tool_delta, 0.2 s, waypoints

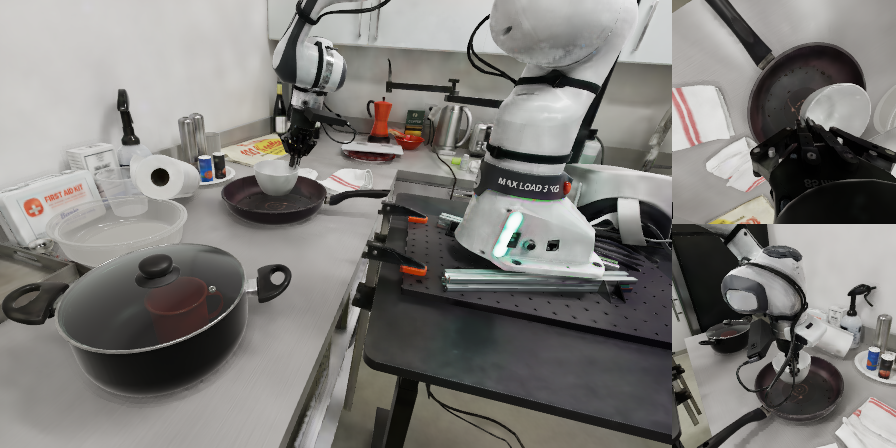R -107 301 958, -17 98 -13, -71 -22 -67, 6. Camera 432, 3 46 89, 100 -7 0

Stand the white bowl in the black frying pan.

R481494512501503502495
